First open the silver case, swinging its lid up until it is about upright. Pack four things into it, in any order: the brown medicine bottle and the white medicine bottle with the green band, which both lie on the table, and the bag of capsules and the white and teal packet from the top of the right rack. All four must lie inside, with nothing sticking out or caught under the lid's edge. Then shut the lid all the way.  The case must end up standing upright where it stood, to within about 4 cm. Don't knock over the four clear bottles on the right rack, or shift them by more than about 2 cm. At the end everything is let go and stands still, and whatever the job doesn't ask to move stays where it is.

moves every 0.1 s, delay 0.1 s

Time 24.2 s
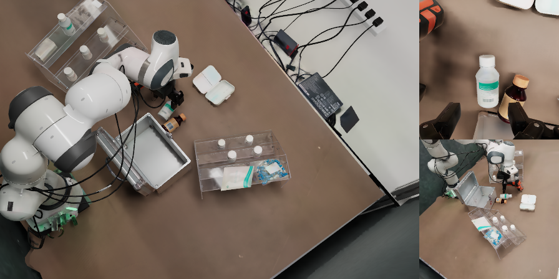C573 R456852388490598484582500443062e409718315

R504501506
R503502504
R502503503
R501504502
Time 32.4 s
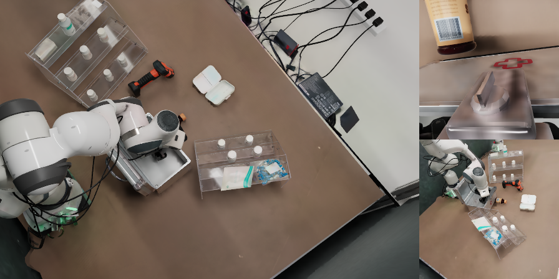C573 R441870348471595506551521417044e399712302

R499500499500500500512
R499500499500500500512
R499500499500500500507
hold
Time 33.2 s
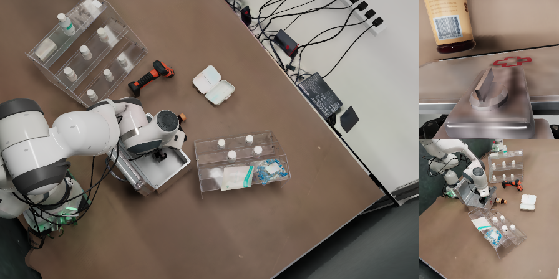C573 R440870348471595505551520417056e398711303

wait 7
R501474502
R502448503
R504425502
R507412500498497498500
R508409500496496496500
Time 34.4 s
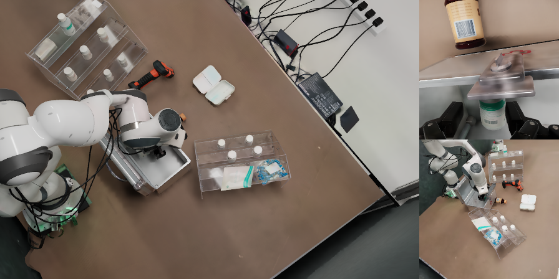C573 R440857350467594509548525416056e386708309

R508410503496496495500
R519429520494494492500
R530448536492492489500
R541472554489491487506
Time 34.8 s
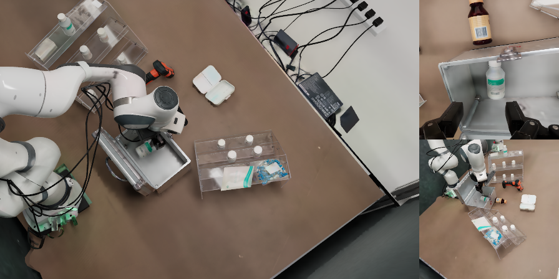C573 R444834351473596502553516417056e364707322

R548489564486490486506
R546507560489492489505
R537511551498496493500
R535521549505498497500
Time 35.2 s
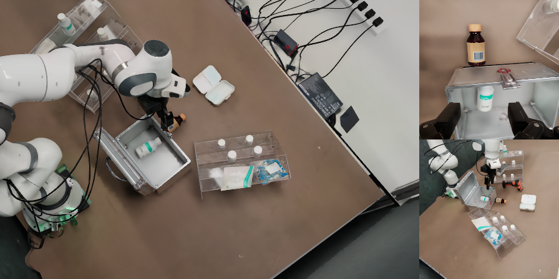C573 R454830362491597477563488424062e370707322

R529538536509501500500
R521556530509502502500
R510564524509503504500
R505563520507503504500
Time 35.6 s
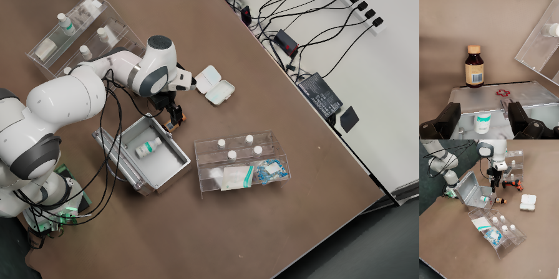C573 R461839368496597477565485425062e394710308

R504544518506502503500
R505526516505502502500
R507512515504502500500
R509504513503502499500
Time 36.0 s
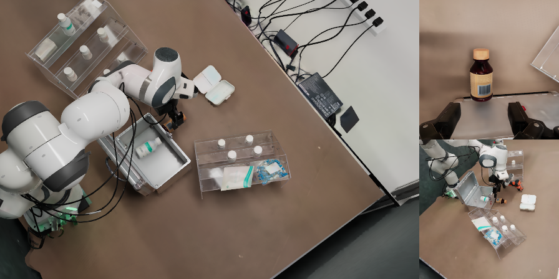C573 R460852370492598480565490424062e407716304

R509503512503501499500
R508503510503501499500
R507504508
R504505505
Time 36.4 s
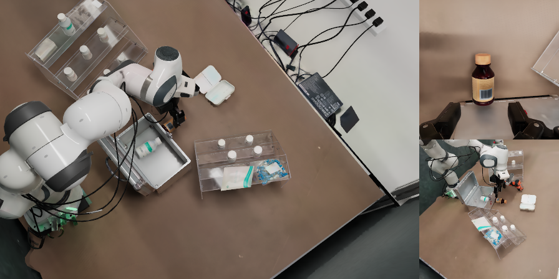C573 R461851372493598481564490424062e408717304

R502504503
R500502502
hold
hold
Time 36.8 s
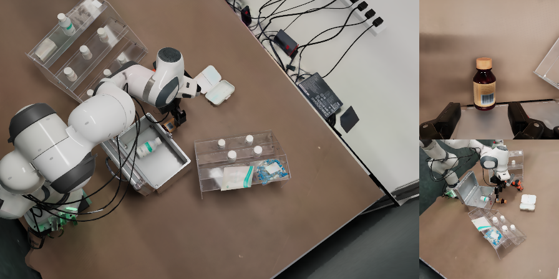C573 R462853373492598483564492423062e410718303

hold
R500498499
R500499498
R500499498
R500499498
R500499498
R500499498
R500499498
R500499498
R500499498
R500499498
R500499498
R500499498
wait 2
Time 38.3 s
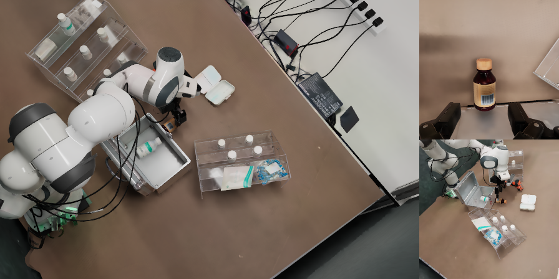C573 R462853373492598483564492423062e410718303

R498500499
R498501499
R498501499
hold
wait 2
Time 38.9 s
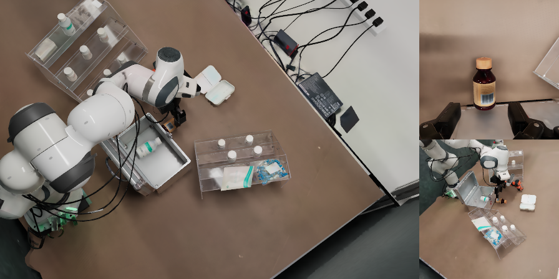C573 R462853373492598483564492423062e410718303

hold
R501511500
R503522501500501500500
R503532501
R502540505
R500545507
R499547508502501502500
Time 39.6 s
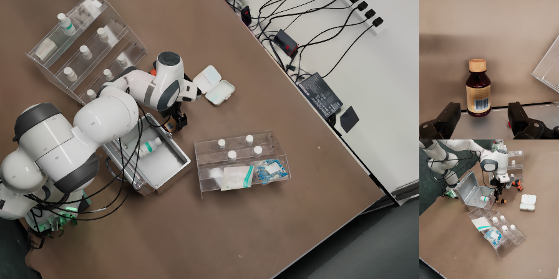C573 R463859370494598481563489423062e413720304

R499541509502501502500
R499535509502501502500
R500526510
R502520510
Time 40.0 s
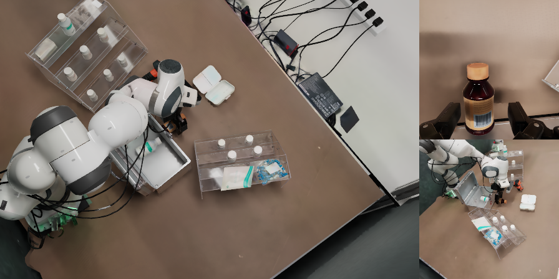C573 R463868370494598482563490423062e419725304

R502512510501501501460
R502506510501501501460
R502505509501500501460
R502506508501500501460
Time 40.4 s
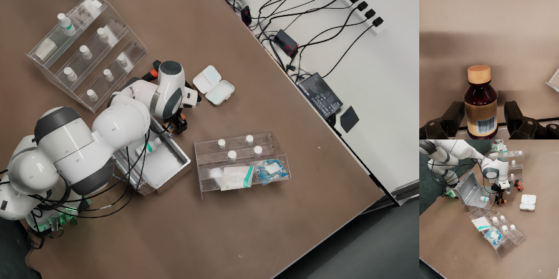C573 R463870371493598482563490423050e420726304

R501506507500500502460
R500506507500500502460
R500506507500500502460
R500506507501500502460
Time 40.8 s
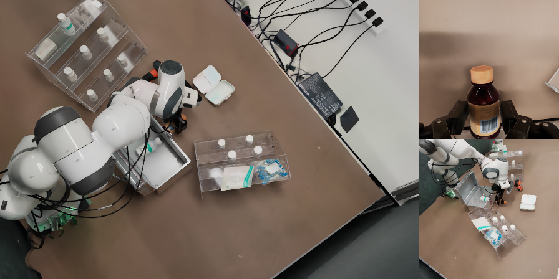C573 R463870371494598482563490423043e420726304

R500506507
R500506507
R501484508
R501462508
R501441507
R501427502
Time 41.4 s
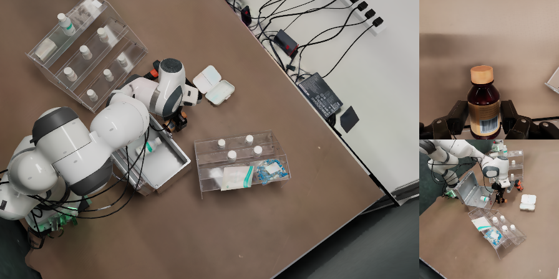C573 R463865373493598484562492422041e418724303

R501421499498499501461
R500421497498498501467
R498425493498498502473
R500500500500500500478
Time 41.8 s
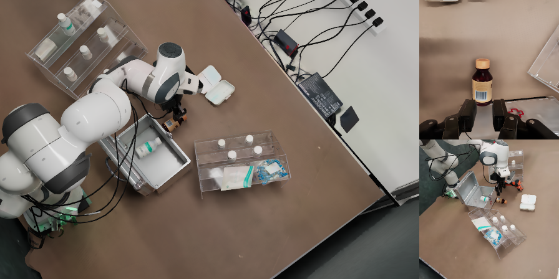C573 R464844374493598484561492422018e407716303

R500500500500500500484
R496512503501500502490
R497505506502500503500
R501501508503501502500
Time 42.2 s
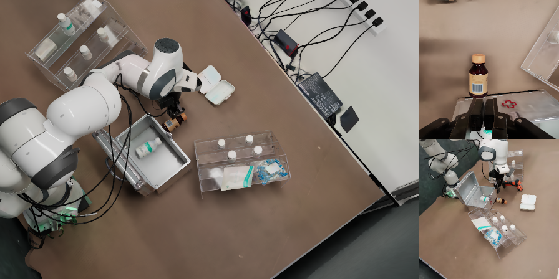C573 R464841372495598481562489422000e401713304

R501501508503501502500
R501501508503501502500
R501508509503501502540
R502515510504502503540
R502521510504502503540
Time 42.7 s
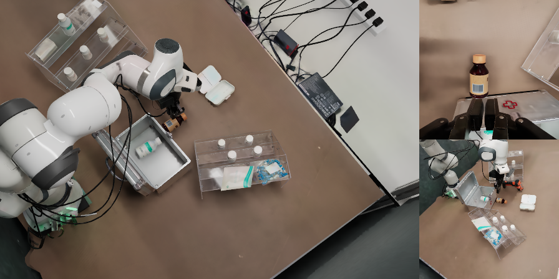C573 R464841372494598482561490422005e402713304

R503524510504502503540
R503526511503502503540
R503526511503503503540
R503526511503503503534
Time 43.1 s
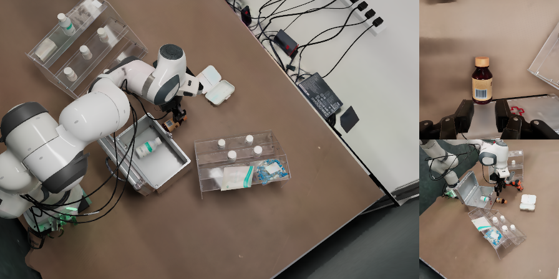C573 R464847373491598485560493420032e407716303

R503525511503503503527
R504527510502502502520
R503529509502501502514
R502532507501501501507
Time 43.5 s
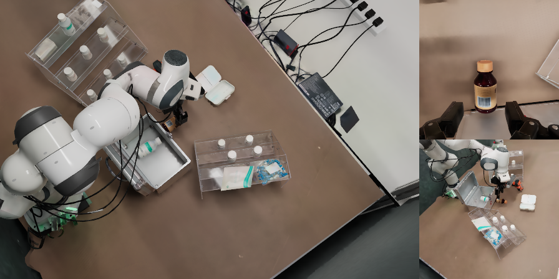C573 R464854374489599487558496419059e413720302

R501534506
R501535504
R500536504
R500532504
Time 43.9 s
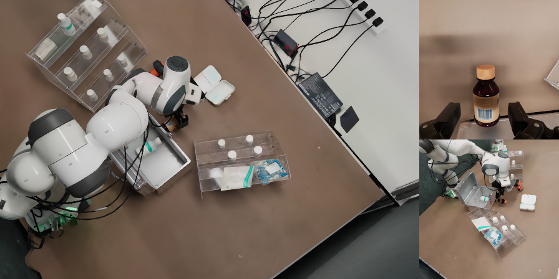C573 R463863374488599488558497418062e418724302

R500528503
R500522503
R501518503
R502513504
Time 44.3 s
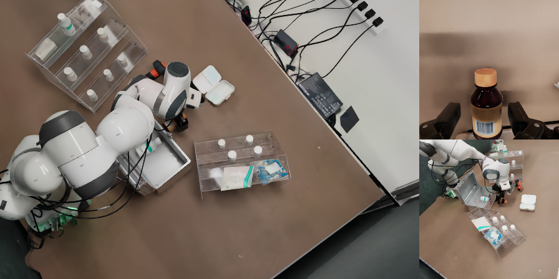C573 R463870374487598488557498418062e422728302

R502509504
R502506504
R503505504
R503505503
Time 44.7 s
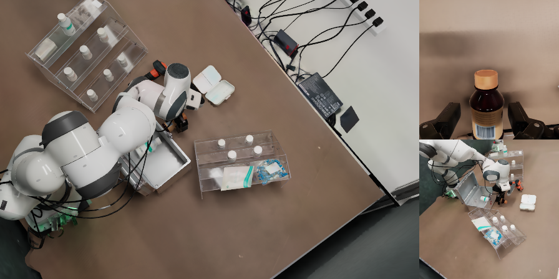C573 R462872374487598488557498418062e423729302

R502505503
R501505503
R501503503
R501502502
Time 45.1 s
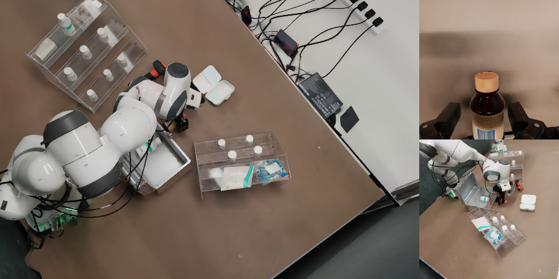C573 R463873375488599488557497418062e424730303

hold
hold
hold
hold
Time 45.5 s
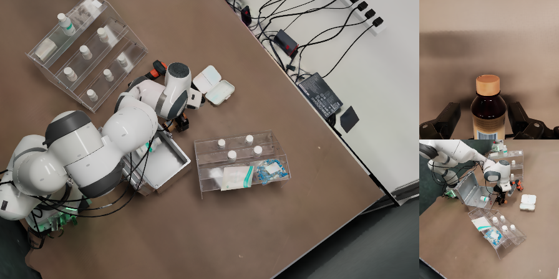C573 R463873375488599488557497418062e424730303

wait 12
R498498494500500500496
R497497490
R497497490500500500460
R497497491500500500460
R497496494500499500460
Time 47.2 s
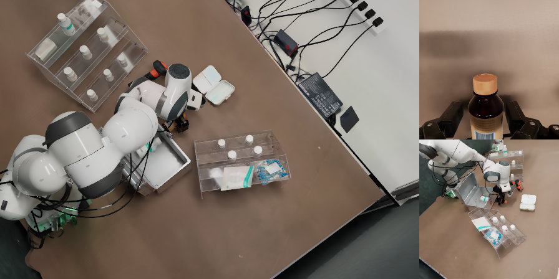C573 R463873374487598488557497418053e424730303

R497496496500499500460
R497496496500499500460
R497496496500499500460
R497496496501499500460
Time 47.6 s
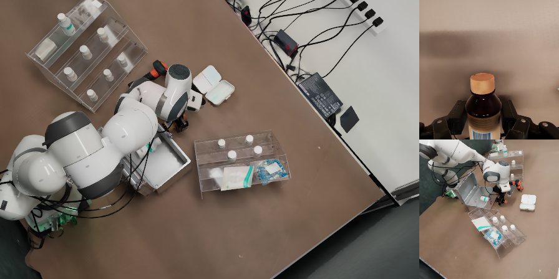C573 R463873374487598488557497418042e424730302

R497496497501499500460
R498497499
R499498501
R500499502
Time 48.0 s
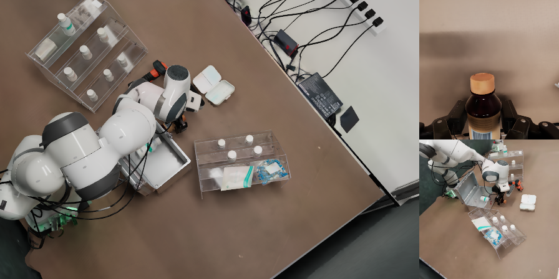C573 R463872372488598488557497418042e423729302

R500500503
R500500502
hold
hold
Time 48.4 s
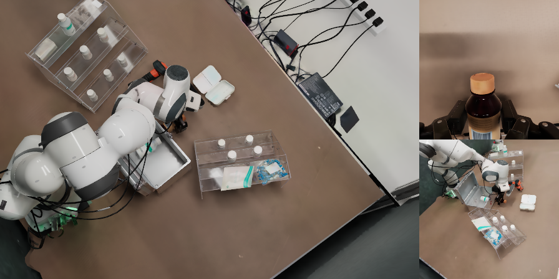C573 R463872373488599488558497418042e423729302

hold
hold
R501491501
R502482501
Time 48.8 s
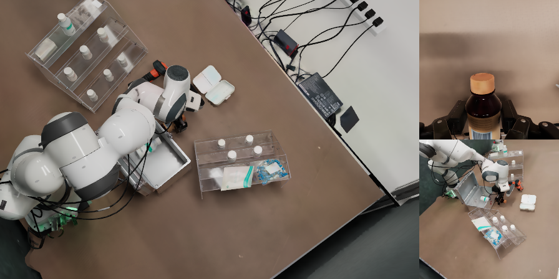C573 R462872373487599489557498418042e422728301

R502462501
R503445499
R502431497497499499490
R502424495496499499490
